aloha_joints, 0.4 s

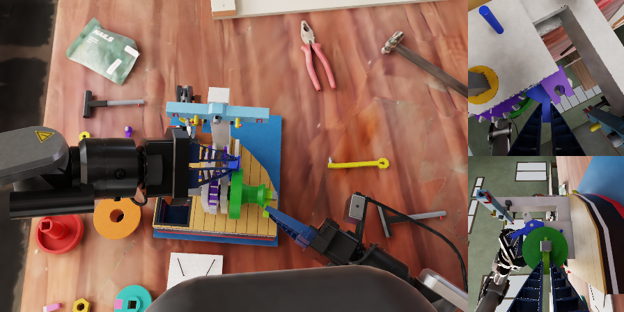R joints 19 -58 30 -123 -4 -24 22, 276 -82 135, 63 78 -2, -1 -2 -100, 9. L joints -77 73 -88 -114 -2 -19 -132, 349 -16 196, 11 -90 -41, 87 -11 48, 11. Camera 134 -7 775, 37 -3 -93, -7 -100 0
[-1.335, 1.273, -1.542, -1.996, -0.036, -0.338, -2.299, 0.11, 0.327, -1.010, 0.517, -2.141, -0.071, -0.414, 0.378, 0.09]

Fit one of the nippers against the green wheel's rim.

[-1.336, 1.273, -1.542, -1.997, -0.033, -0.338, -2.295, 0.23, 0.323, -1.010, 0.519, -2.140, -0.069, -0.413, 0.378, 0.00]
